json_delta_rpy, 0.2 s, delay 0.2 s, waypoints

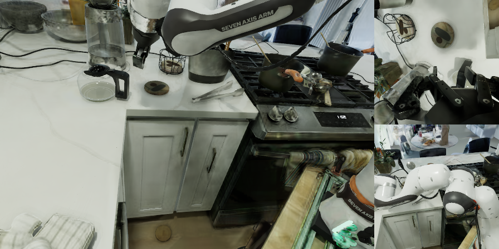R 720 211 165, 46 -32 -83, -43 74 -52, 62. Camera 215 635 445, 44 -64 -63, -74 -66 15

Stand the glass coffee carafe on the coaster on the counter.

{"arm": {"position": {"x": 20.7, "y": 22.7, "z": -0.5}, "rotation": {"roll": 19.9, "pitch": 1.0, "yaw": 6.0}, "grip": 0.70}}
